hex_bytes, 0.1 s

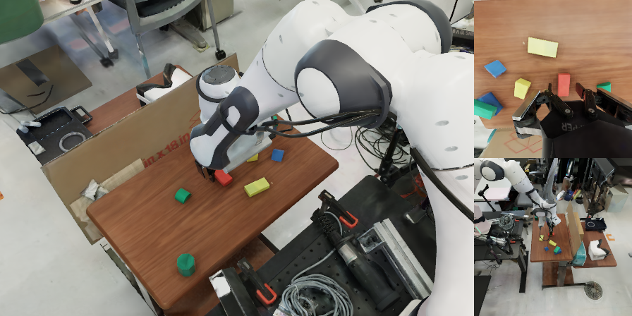R -43 948 679, -1 100 0, -77 -1 -64, 63. Camera 972, 0 79 61, 100 0 0

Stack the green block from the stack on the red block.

7C675F7967F77FB868000
